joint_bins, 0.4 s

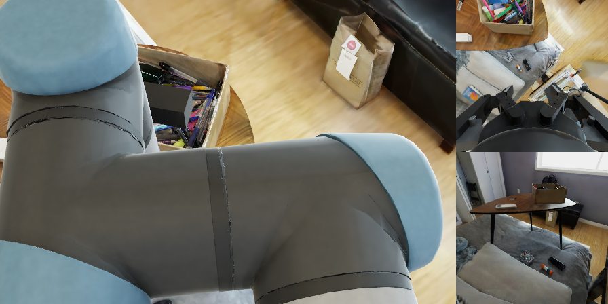R joints -205 -113 114 -90 -90 18, 349 -13 309, -1 1 -100, -69 -72 0, 85. Camera 148 -1 788, 42 -25 -87, -52 -85 0

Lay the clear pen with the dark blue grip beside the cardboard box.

129 188 95 101 127 138 255
